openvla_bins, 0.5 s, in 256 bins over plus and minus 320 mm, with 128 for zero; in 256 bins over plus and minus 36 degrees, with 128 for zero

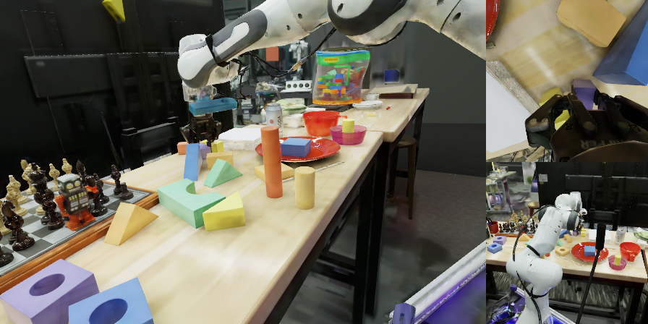R -128 -36 910, 4 93 38, -85 23 -48, 35. Camera 275, -8 -94 -32

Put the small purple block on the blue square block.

128 127 128 128 128 128 1
